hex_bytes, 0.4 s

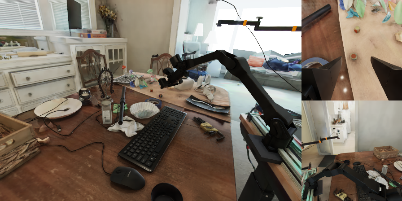R 118 324 942, -43 74 51, 76 0 65, 59. Camera 411, 3 42 91, 100 -6 0

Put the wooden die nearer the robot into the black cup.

7B87D599C87A80778B7EF
